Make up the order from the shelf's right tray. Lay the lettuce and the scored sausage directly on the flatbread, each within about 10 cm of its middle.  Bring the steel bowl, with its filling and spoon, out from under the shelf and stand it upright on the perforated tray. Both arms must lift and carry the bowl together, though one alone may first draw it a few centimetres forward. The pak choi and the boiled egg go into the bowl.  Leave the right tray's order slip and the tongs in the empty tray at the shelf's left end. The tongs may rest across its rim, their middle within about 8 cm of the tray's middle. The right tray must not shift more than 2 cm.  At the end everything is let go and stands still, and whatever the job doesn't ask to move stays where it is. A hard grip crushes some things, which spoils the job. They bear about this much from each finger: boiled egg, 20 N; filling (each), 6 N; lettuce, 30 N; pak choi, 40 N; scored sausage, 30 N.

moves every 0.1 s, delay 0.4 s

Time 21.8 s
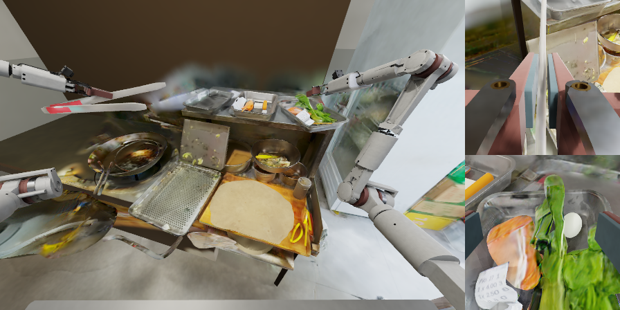C538 R585553420481548586598500522078e591597326 L384547401562550561570501429007e351583312 E500538

hold
hold
R502502506498498506492
R504505512496497512492
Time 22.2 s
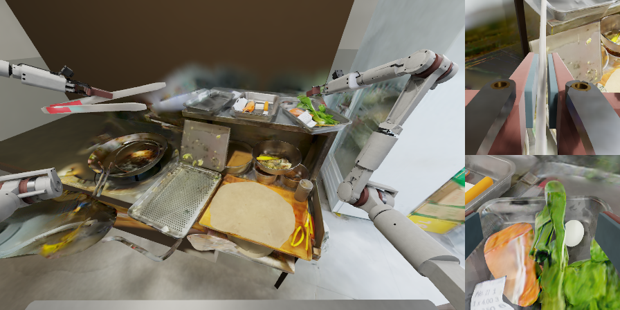C539 R588551415482548586598500521078e594595322 L387546398562550560569501428007e353581310 E500538

R508508516495496514484
R509509517495495515484
R509508518495495516484
R509508518495496516484
R510509517494496515484e521495497
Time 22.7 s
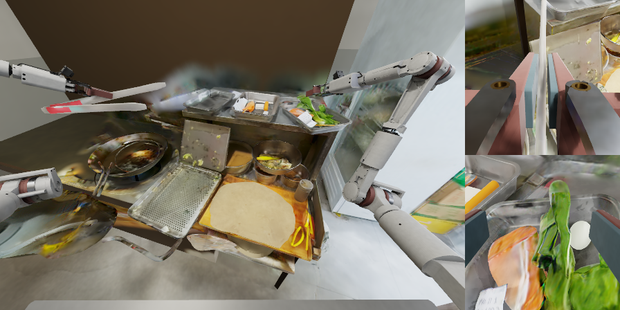C539 R588553419473548583596512525070e599595321 L387546398562550560569501428007e353581310 E500538

R509508517494495515484e513490498
R505510515496496514484
R501514513496497512486e499499499
R496514507498498507491
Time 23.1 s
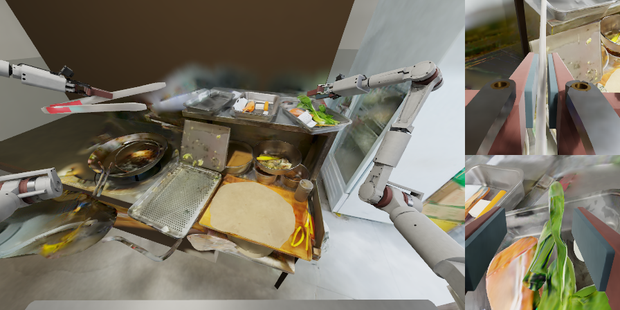C539 R591556426456544578588536530046e610595320 L387546398562550560569501428007e353581310 E500538

R493513502
R495508500500500500485
R498502500500500500492
R500500500500500500488
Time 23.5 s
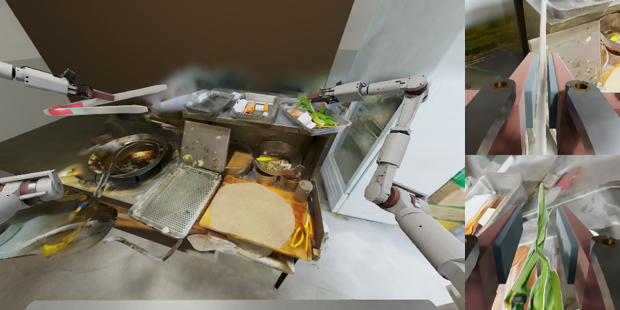C538 R591563437444539573578553532025e613595324 L386548401562550560569501428007e353583313 E500538

R500500500500500500491
R500499500500500500492
hold
hold
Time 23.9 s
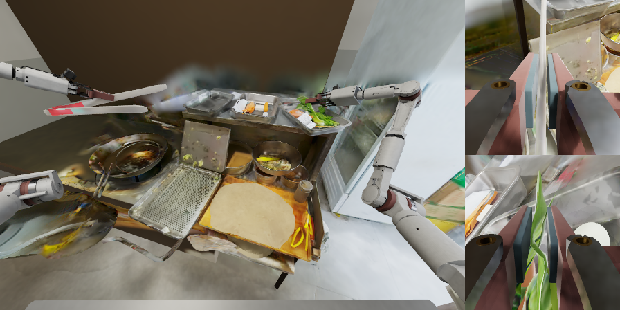C538 R590566437443539572578554532011e611598324 L386548401562550560569501428007e353583313 E500538

hold
hold
R500495500
R500492500
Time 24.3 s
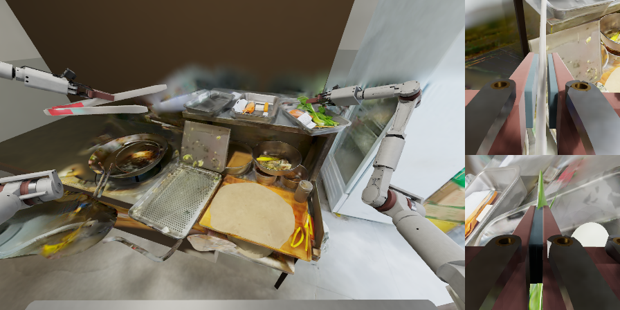C538 R590566437443539572578554532000e611597324 L386548401562550560569501428007e353583313 E500538

R500484500
R500477500
R500466500
R500458499502501501500
R502473501498499499500
R501477501497499499500 L500503500
R501473500500500500500 L500505500
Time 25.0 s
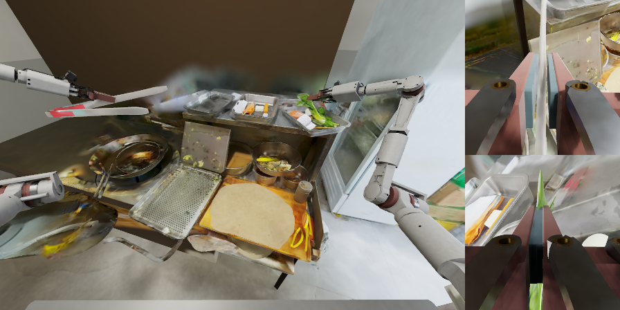C538 R589560437443538572577554533000e613594324 L386550401562550560569501428007e353584312 E500538

R501480501498499499500 L500507500
R500492501 L500508500
R500496501 L500508499
L499509499
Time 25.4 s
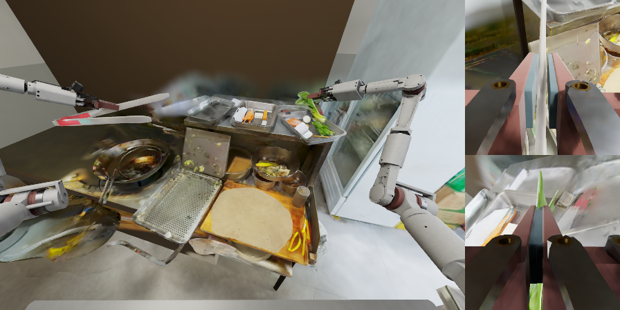C538 R589558436443538573578555532000e616594323 L387557402563550560569501427007e353590311 E500538

L499509500
L500507500
L500504500
L500502500
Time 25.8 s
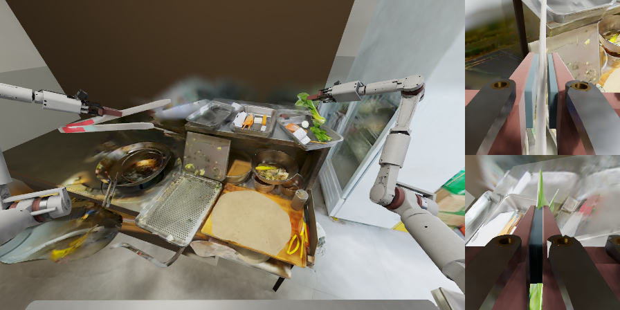C538 R589562436443539573578554531000e615596323 L386565403563550559568501427007e353596310 E500538

hold
hold
hold
hold
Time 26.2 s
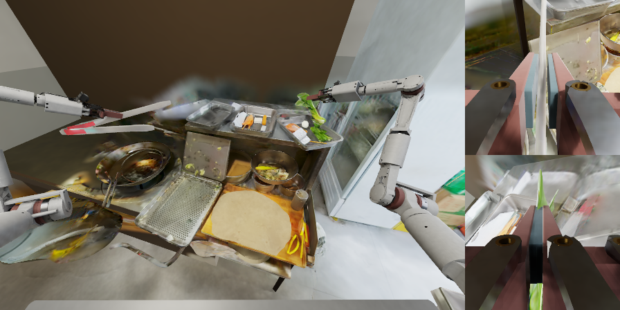C538 R589562436443539573578554531000e615596323 L386567403563550559568501427007e353598310 E500538

R497501498499500499500e498500500
R486505493498501495500e492502501
R474509487496502491500e483504502
R463510480495504489500e474506503
R457509472496506487500e467508502
R455506465497509486500e462509501
R456501459498512488500e458509500
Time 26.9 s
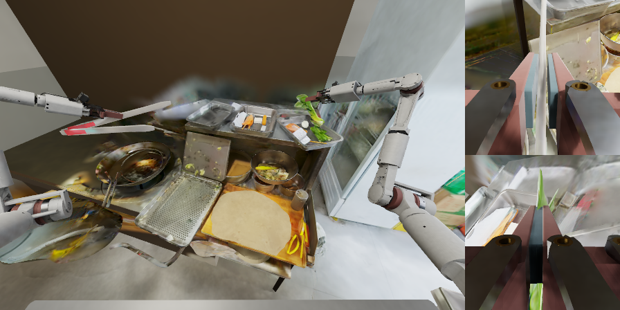C538 R586564434447544572581551529000e613596323 L386567403563550559568501427007e353598310 E500538

R458494453501514491500e456508498
R462488448503515495500e456508495
R466485445505516499500e458507494
R471483445507515502500e461507492
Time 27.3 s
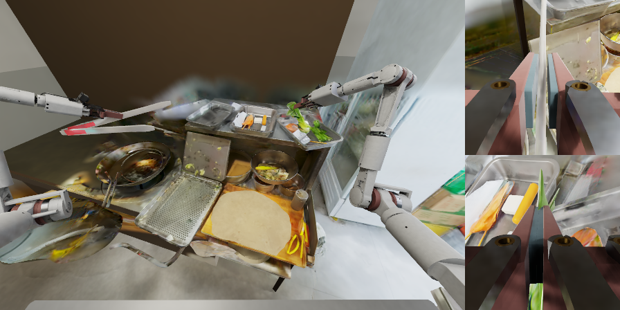C538 R570568422466557574592536515000e599600324 L386567403563550559568501427007e353598310 E500538

R476485447508513505500e465506491
R482487453507511507500e471505492
R487491464505507506500e478502494
R493494478503504504500e487501496
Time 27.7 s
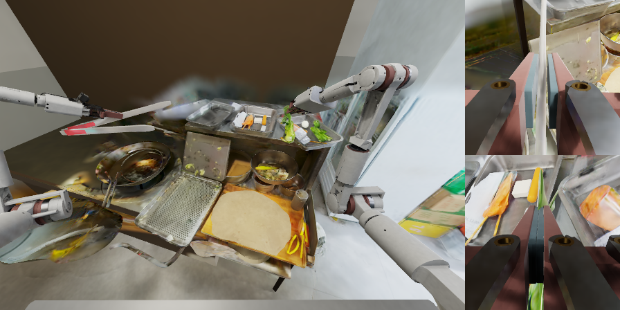C538 R556563400488555582595531493000e582603322 L386567403563550559568501427007e353598310 E500538

R497498491e495500498
R499499499
hold
hold
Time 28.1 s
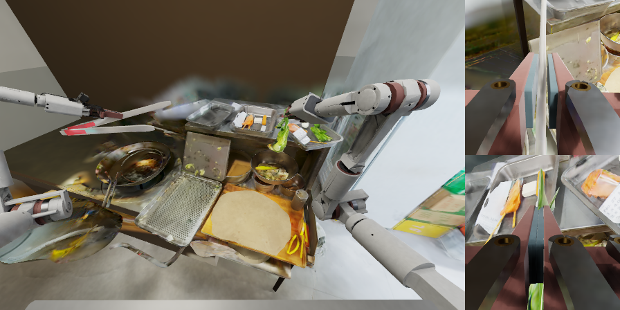C538 R550559383496548588590540482000e571605319 L386567403563550559568501427007e353598310 E500538

hold
R500505501e500505497
R500521506499504502500e498518488
R499542511497508504500e496535476
R498561512497510504500e495548462
R497575509497512504500e495557449
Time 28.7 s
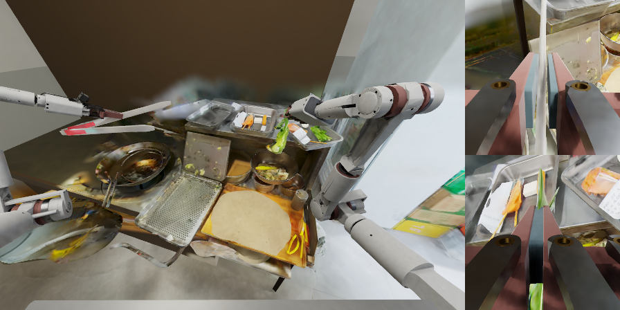C538 R549559381496547588589541482000e570607318 L386567403563550559568501427007e353598310 E500538

R495585502497512503500e493558438
R492587494497510502500e493554430
R489583486498509502500e493546427
R488574480499507501500e494537428
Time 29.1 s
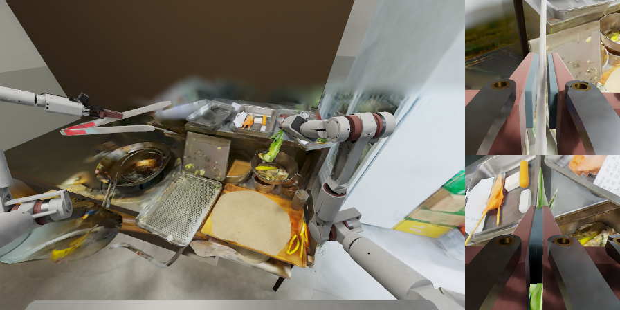C538 R550577386505548587584546470000e569621306 L386567403563550559568501427007e353598310 E500538

R486563477499504500500e496527435
R488547479e497518449
R492527486499501501500e498509469
R497510494e499503488
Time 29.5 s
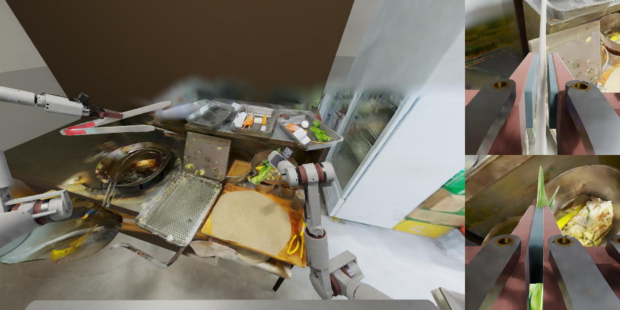C538 R547610384517550585576549457000e566642279 L386567403563550559568501427007e353598310 E500538

R499502499
hold
hold
hold
